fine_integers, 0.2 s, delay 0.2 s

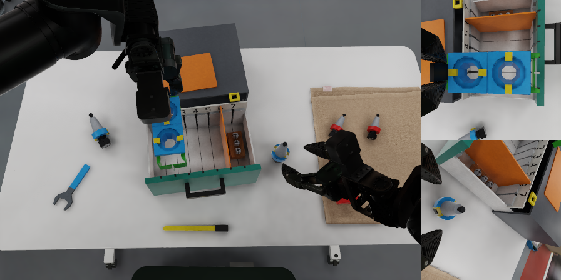R 449 -199 95, 59 43 -68, 61 -79 3, 67. L 544 102 239, 14 2 -99, -13 99 0, 26. Camera 174 -3 850, 39 1 -92, 0 -100 -1
44891,-19904,9491,-25351,-8857,-11196,6667,54368,10201,23889,-1944,29939,125,2590

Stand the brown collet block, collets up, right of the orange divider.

44239,-20105,7776,-25425,-7830,-11671,6580,54366,10211,23891,-1936,29939,125,0
